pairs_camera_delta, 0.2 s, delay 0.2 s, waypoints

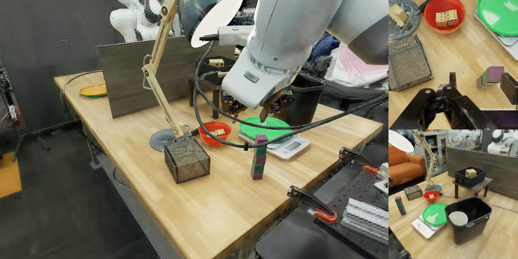R 122 -28 524, 1 42 91, 100 -3 0, 59. Camera 434, -2 -87 -49

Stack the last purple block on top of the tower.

done
